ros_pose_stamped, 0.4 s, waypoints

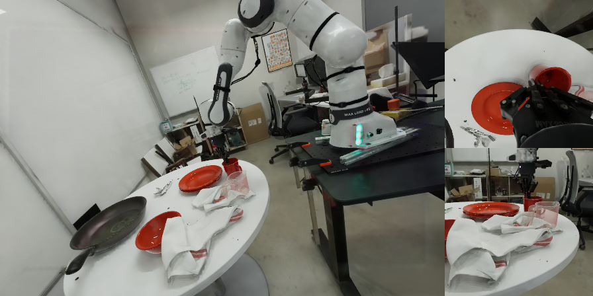R 539 -165 68, -2 2 -100, -63 78 3, 4. Camera 354 685 428, 20 -93 -30, -95 -11 -30
pose: {position: {x: 0.5387, y: -0.1649, z: 0.0685}, orientation: {x: 0.334, y: -0.942, z: -0.016, w: 0.007}}
gripper: {position: 0.0044}

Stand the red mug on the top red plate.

pose: {position: {x: 0.5527, y: -0.1652, z: 0.1152}, orientation: {x: 0.335, y: -0.942, z: -0.016, w: 0.007}}
gripper: {position: 0.0000}
